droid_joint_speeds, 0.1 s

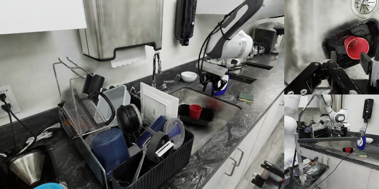R joints -20 21 -6 -120 8 146 53, 546 -262 239, 10 1 -99, 99 5 10, 46. Camera 173 512 640, 68 -57 -46, -65 -76 -2

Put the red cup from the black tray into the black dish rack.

[-0.05, 0.30, 0.03, 0.17, 0.08, 0.15, -0.08, 0.48]
